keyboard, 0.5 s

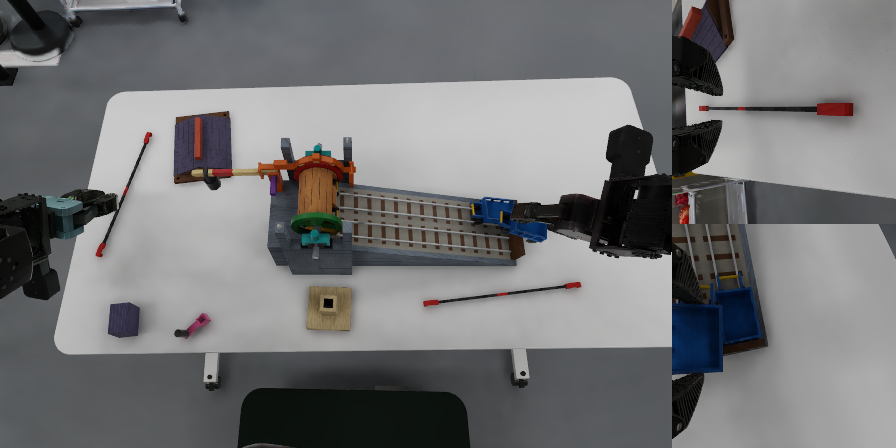R 316 759 318, -21 91 36, 94 29 -19, 63. L -481 801 408, 13 74 66, -98 0 19, 25. Camera 860, -3 92 39, 100 4 0

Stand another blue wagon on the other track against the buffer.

R> a18 f5 s5 i1 q6 x41 L> x1
